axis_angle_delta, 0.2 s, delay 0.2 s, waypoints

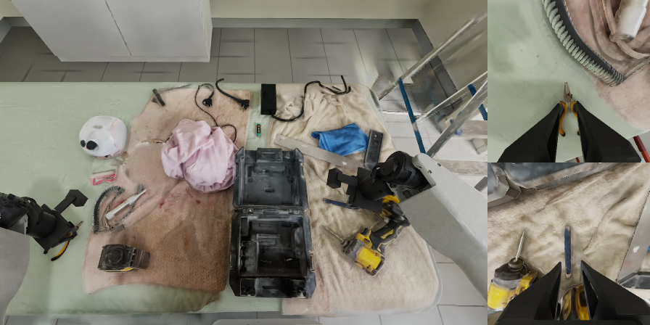R 538 -188 47, 6 12 -99, 96 -29 2, 32. L 456 585 1, 1 0 -100, -58 -81 -1, 26. Camera 328 111 678, 46 -1 -89, 0 -100 1

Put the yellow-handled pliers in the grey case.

right position: -0.1 0.0 -0.5; rotation: 0.16 0.99 -0.06 0.3; gripper: 3.3
left position: 0.0 0.0 1.0; rotation: 0.71 0.30 -0.64 0.2; gripper: 2.0
